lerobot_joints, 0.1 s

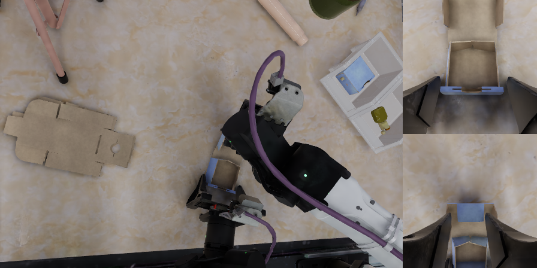R joints 46 113 89 -49 32 58, 345 -48 80, 54 -18 -82, -30 -95 1, 46. L joints -74 106 35 37 -51 -27, 224 -13 21, 89 -27 -36, -30 -96 -2, 90. Camera 302 199 703, 5 -24 -97, -1 -97 24
{"right_j1.pos": 45.6, "right_j2.pos": 112.7, "right_j3.pos": 89.0, "right_j4.pos": -48.6, "right_j5.pos": 31.9, "right_j6.pos": 57.6, "right_grip.pos": 51, "left_j1.pos": -73.8, "left_j2.pos": 106.1, "left_j3.pos": 34.6, "left_j4.pos": 36.9, "left_j5.pos": -51.4, "left_j6.pos": -27.1, "left_grip.pos": 99}

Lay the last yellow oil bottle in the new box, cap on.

{"right_j1.pos": 44.8, "right_j2.pos": 111.6, "right_j3.pos": 93.4, "right_j4.pos": -54.1, "right_j5.pos": 31.7, "right_j6.pos": 56.8, "right_grip.pos": 51, "left_j1.pos": -73.9, "left_j2.pos": 104.6, "left_j3.pos": 34.9, "left_j4.pos": 34.6, "left_j5.pos": -51.1, "left_j6.pos": -27.7, "left_grip.pos": 99}
